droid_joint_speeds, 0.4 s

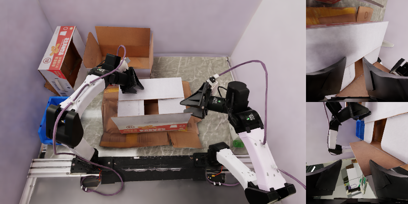R joints 13 42 54 -39 -49 60, 149 -124 326, 43 86 -29, 5 -34 -94, 83. L joints -22 91 77 -40 30 -37, 319 70 205, 31 -66 -69, -4 -73 68, 50. Camera -191 45 943, 50 -6 -86, -5 -100 4

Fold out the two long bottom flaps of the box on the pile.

[0.02, -0.03, 0.00, -0.02, 0.01, 0.00, 0.01, 0.00, 0.00, 0.00, 0.00, 0.00, 0.00, 0.40]
